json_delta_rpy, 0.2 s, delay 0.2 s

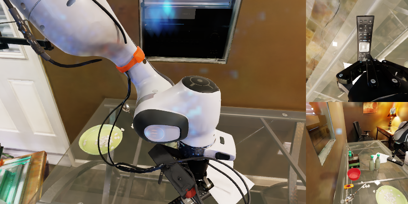R 581 -136 76, 9 0 -100, -17 98 -1, 0. Camera 358 -376 555, 32 79 -52, 93 -37 0

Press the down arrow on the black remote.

{"arm": {"position": {"x": -0.4, "y": 0.3, "z": 0.4}}}
